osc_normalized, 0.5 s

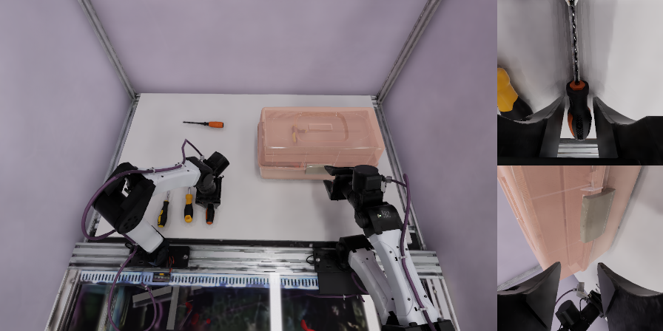R 224 -241 193, 81 6 -58, -58 -5 -82, 46. L 191 153 19, 16 0 -99, 0 -100 0, 36. Camera -205 -8 944, 52 2 -85, 3 -100 -1

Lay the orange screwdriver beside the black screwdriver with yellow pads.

[0.000, 0.000, 0.000, 0.000, 0.000, 0.000, 0.00, -0.001, 0.000, 0.259, 0.000, 0.006, -0.006, -0.27]
